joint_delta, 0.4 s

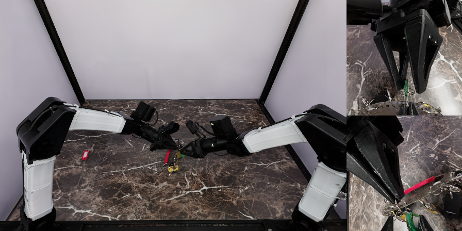R joints 43 101 47 19 -34 14, 275 -47 85, 16 86 -48, 74 -42 -53, 30. L joints -40 115 75 -9 48 41, 285 -5 94, -16 -85 -51, -98 18 2, 2. Camera -171 2 656, 76 0 -65, -1 -100 0

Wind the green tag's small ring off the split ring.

R505511518486505488499 L500500500499500500498
